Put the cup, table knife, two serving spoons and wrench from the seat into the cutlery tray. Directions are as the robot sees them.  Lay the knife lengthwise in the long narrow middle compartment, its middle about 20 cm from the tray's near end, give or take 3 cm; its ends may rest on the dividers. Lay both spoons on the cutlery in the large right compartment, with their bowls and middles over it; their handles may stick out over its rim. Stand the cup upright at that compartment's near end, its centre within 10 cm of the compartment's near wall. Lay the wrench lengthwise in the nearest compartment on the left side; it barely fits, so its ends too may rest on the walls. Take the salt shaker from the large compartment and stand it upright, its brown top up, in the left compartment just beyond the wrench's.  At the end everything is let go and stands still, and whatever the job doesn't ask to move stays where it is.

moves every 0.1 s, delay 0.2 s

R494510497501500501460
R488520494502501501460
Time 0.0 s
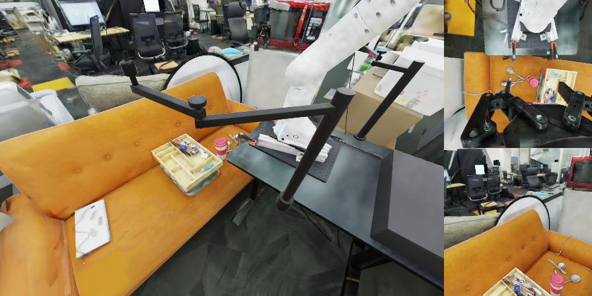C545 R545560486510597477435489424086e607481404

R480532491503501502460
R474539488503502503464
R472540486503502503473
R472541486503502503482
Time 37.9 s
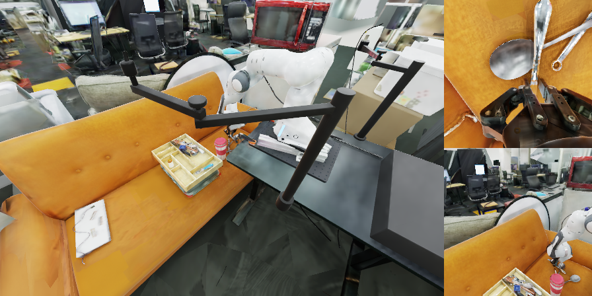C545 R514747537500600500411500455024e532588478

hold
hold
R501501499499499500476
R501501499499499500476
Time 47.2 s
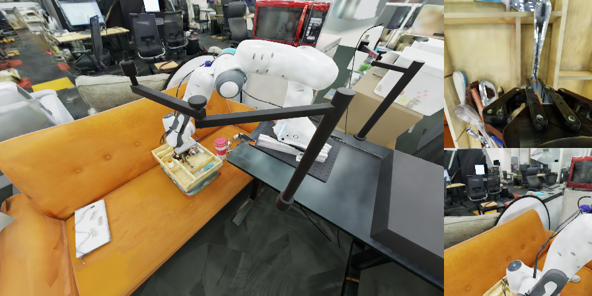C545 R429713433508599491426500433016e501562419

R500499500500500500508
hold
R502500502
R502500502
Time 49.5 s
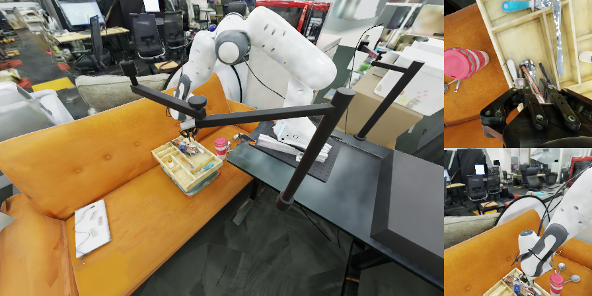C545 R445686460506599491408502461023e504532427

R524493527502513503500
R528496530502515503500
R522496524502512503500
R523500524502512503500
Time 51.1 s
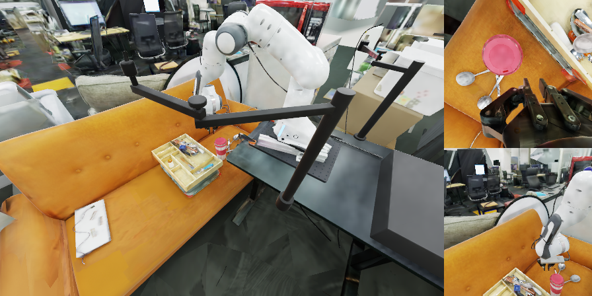C545 R476695487502600493400502508023e508533447

R518525521503508503500
R520529524503510503500
R514524521503507503500
R516526523503508503500
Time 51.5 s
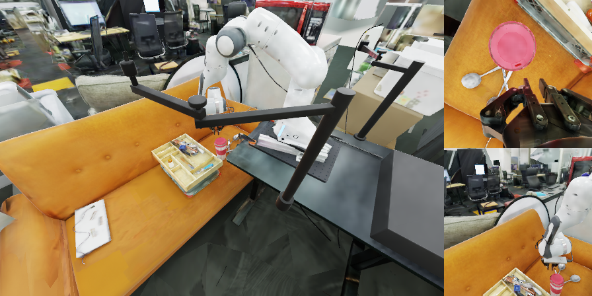C545 R485701492502600494402503518023e509537453

R516527524503508503500
R520530526504510502500
R514525522503507502500
R516527523503508502500
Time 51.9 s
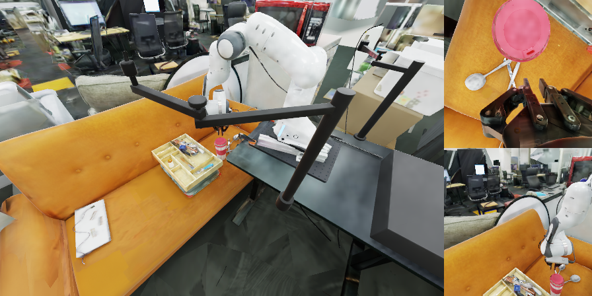C545 R492708498501600495404503528023e511542460

R517528524504508502500
R521531527504510502500
R516526522504507502500
R518527523504508502500
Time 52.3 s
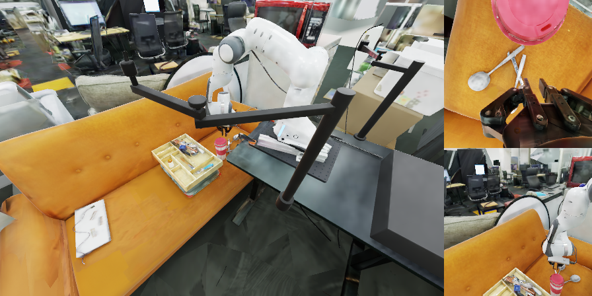C545 R500714503502600495407503538023e513548466

R519528524504509502500
R522530527504510502500
R516525523504507502500
R516527522504507502500
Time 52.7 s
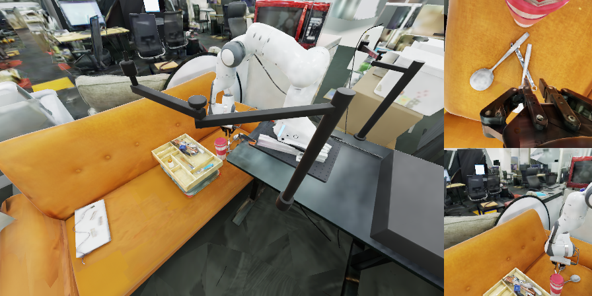C545 R508721509502600496412503547023e517555471

R513527520504507502500
R512527519504507502500
R511525518504506501500
R509522517504505501500
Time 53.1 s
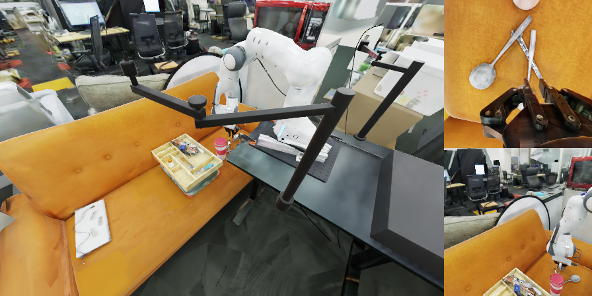C545 R514727514501600496416503555023e521561476

R505520514504503501500
R502518511504502501500
R500517509504502501500
R499516508504502501500
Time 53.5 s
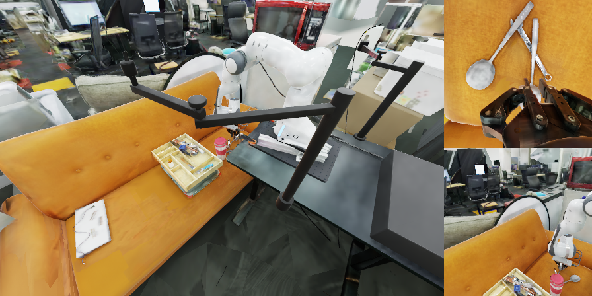C545 R518732516501600497419502558023e523566478

R499516508503501501500
R499516508503501500500
R500514508503501500500
R500512507503501500500e505514502
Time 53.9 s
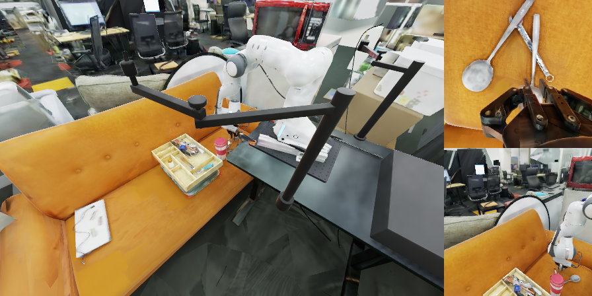C545 R518735517500600497419502559023e524569478

R499509506503501500500e505511502
R499506506
R499505507503501500500
R499504507503500501500
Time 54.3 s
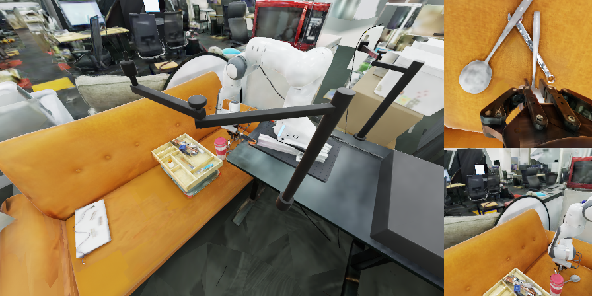C545 R518737517500600497419502559023e524572478

R499504507503500500500
R499504505
R499504502
R499502501
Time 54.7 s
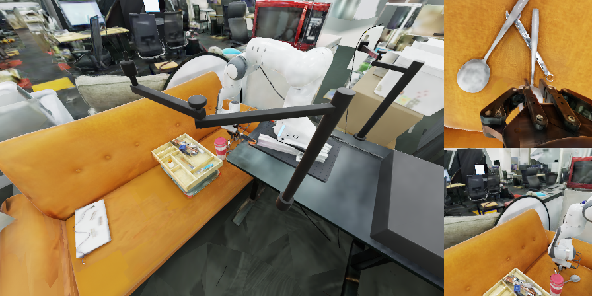C545 R518738518501600499420501560023e525572478

R499501500
hold
hold
hold
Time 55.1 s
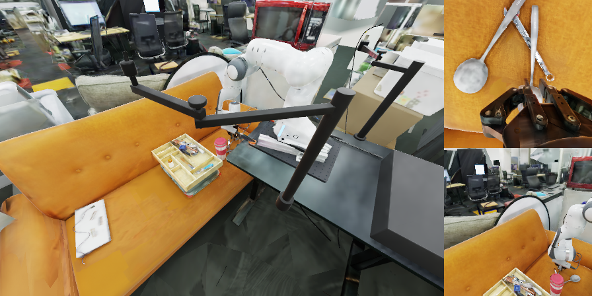C545 R518739519500600500420500560023e525574478

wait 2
R500502499
R500505498
R500506498
R500509498
R500511498
R499510498
R499511499
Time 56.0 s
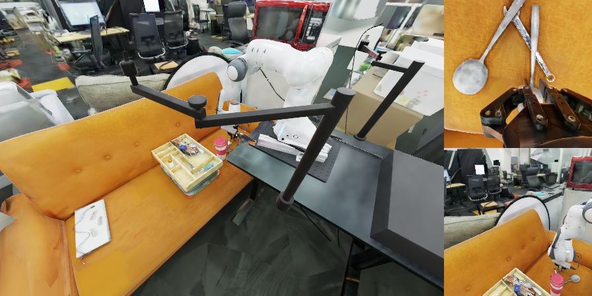C545 R518740518501600500420500560023e525575478

R498511499
R498510500
R498511499e504511500
R499511499e504511499
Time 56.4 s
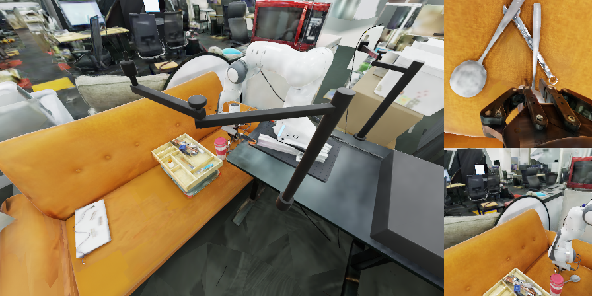C545 R518742518501600500420500560023e526577477

R499510500
R500508501
R499505501
R499503501
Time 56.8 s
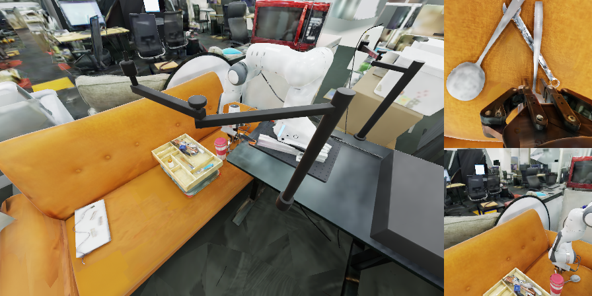C545 R518745518501600500420501560023e526579477

R499502501
hold
hold
hold
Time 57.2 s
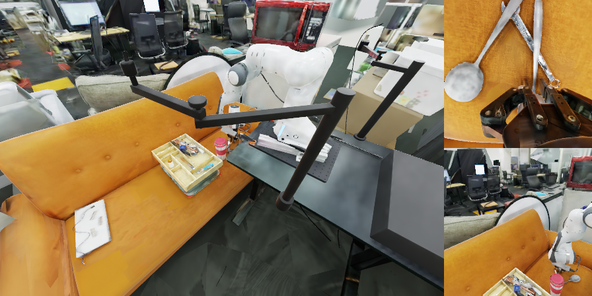C545 R518745518501600500420500560023e527580477

hold
hold
hold
hold
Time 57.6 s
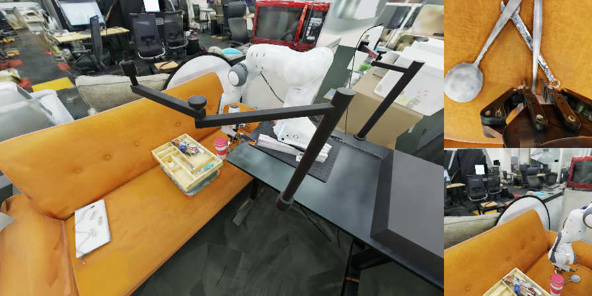C545 R518746518500600500420500560023e527581477

hold
R501500500500499500476
R501500500500499500476
R501500500500499500480
R501500500500500500488
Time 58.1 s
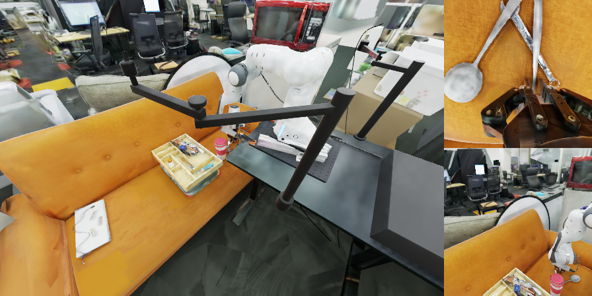C545 R518746518500600500420500560016e527581477

R501500500500500500488
R501500500500500500488
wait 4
R501488500
R501476500
R493456502499496501490
R485437504498492501490
R471424507497486502490
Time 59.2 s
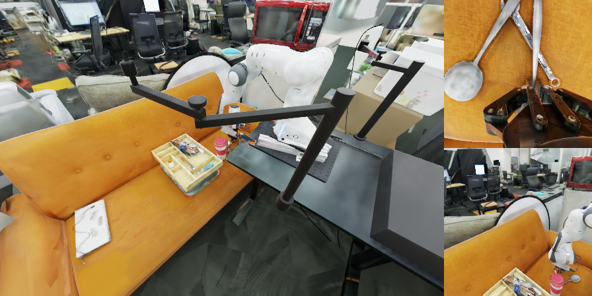C545 R518744519501600501419500559012e526577478

R462418507496481502490
R458419504494477501490
R459421502493475500490
R459425498493474499490
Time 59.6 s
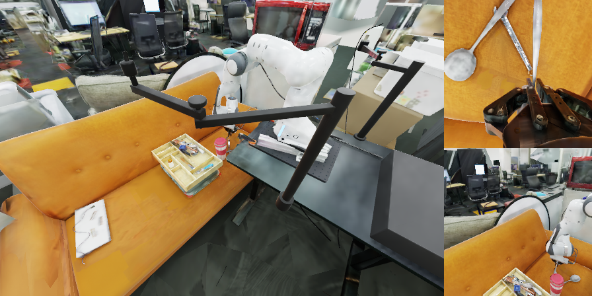C545 R509729525497600501413497549012e524566479

R458429494493473499490
R455435487494473499490
R453440482494472499490
R456451476494474499490
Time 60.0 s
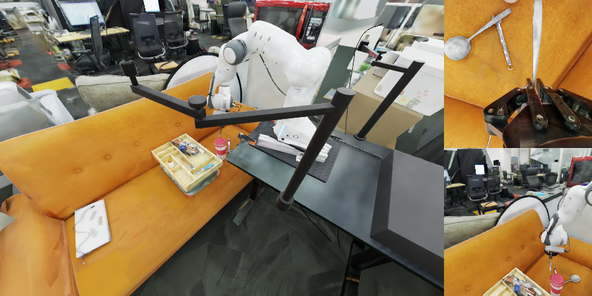C545 R494710529496600496403498526012e520551474

R460459473494476498490
R466467473495479498490
R467473472496481498490
R465477471496481498490
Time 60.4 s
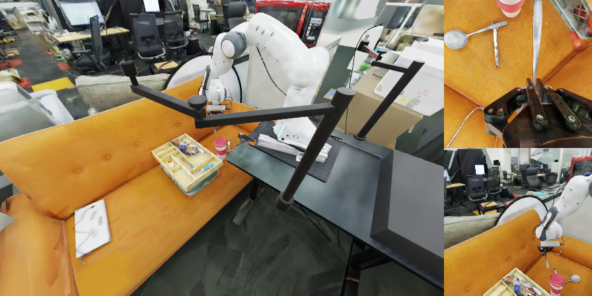C545 R480698524498600491400498501012e517542469

R463479469496481498490
R473483477496486499490
R473485475496486499490
R472487473496486499490
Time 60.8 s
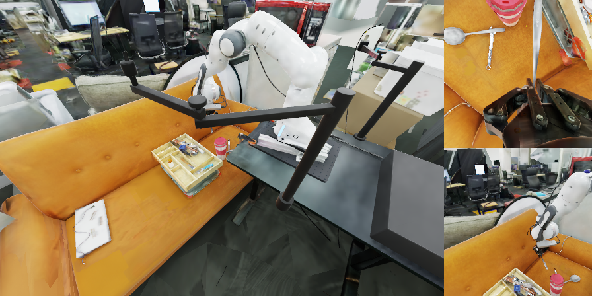C545 R469694517500599489401498484012e514540464

R467488468496484498490
R472489472497487499490
R470492469497487499490
R469494467497486499490
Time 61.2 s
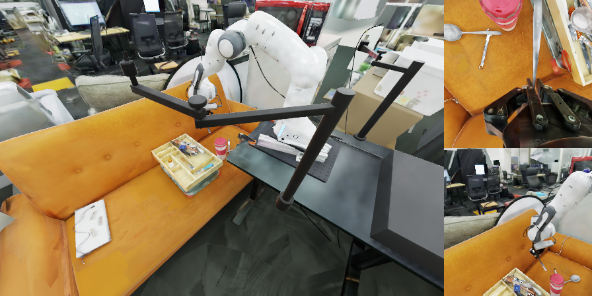C545 R460691510503599487405499470012e512540460

R466495464496485498490
R472496472497488498490
R470497471497487498490
R468498470497486498490
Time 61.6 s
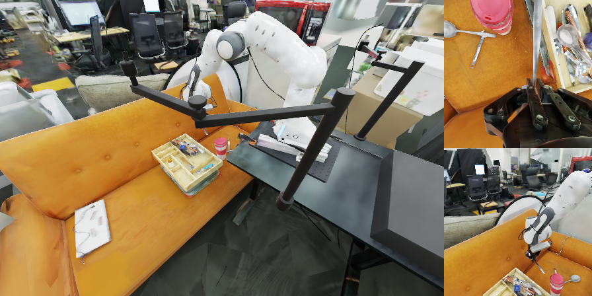C545 R452690501505599486409499459012e509541456

R464499466496485498490
R471499472497488499490
R470504471497488499490
R470508470497487498490
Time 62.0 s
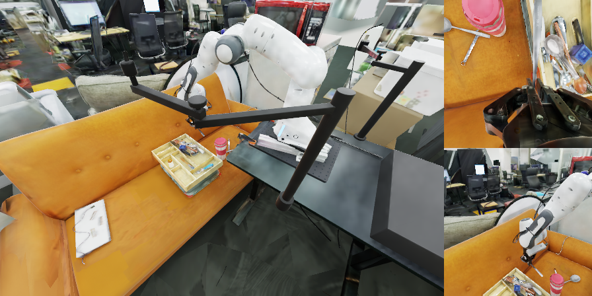C545 R445690495507599485414499450012e508543453

R466512466497485498490
R472510473498488498490
R477519478498490498490
R484524483498493498490
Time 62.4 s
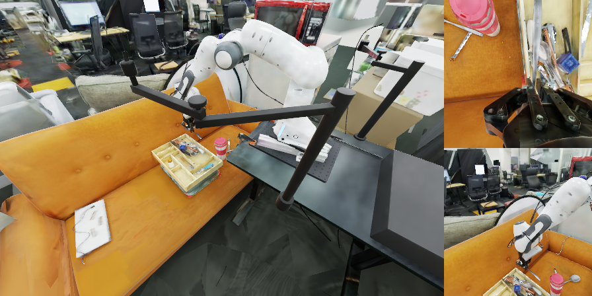C545 R436692486510598484421498439012e506550450

R487527487498494499490
R488526488498495499490
R488521488498495499490
R489517489498496499490
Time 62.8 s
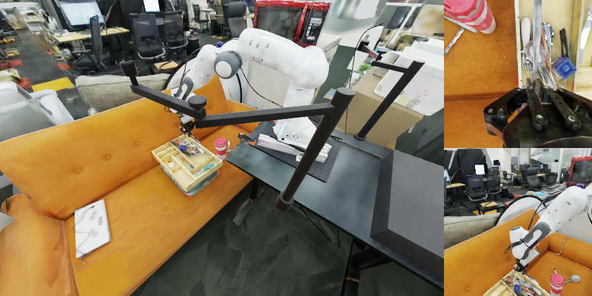C545 R434700483512598484424499436012e505558449

R490512491499497499490
R492510492
R493508493
R495507493
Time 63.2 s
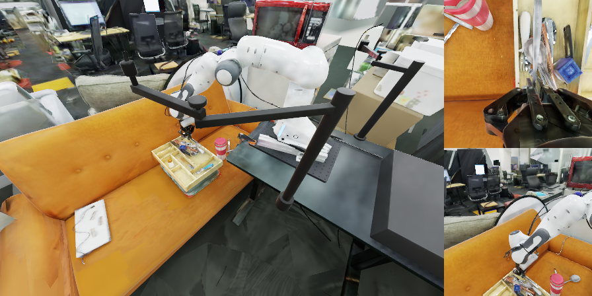C545 R433705482512598484425499434012e505564449

R495507493
R496506493
R496503493e503509503
R496500494e502505503
